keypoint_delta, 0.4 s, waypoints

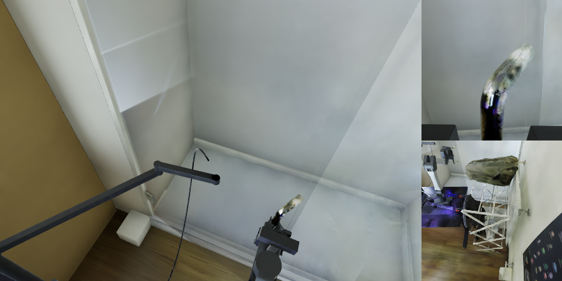R 189 766 348, 37 1 93, 92 10 -37, 18. Camera 1010, 0 76 66, 100 -1 0

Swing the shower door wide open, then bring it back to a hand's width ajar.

R392499419554504479518500485
